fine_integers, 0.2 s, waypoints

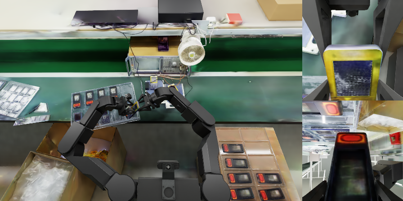R 487 164 899, -23 85 -48, -96 -26 0, 53. L 477 199 894, 19 -74 -64, -97 -26 1, 53. Camera -123 48 1860, 56 3 -83, 2 -100 -3
48655,16355,89867,-18069,13757,10673,5333,47664,19930,89359,19490,-14941,9021,5267

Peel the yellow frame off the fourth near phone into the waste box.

48685,16303,89834,-18015,13794,10676,4210,47464,20781,90008,19507,-14953,9056,5009
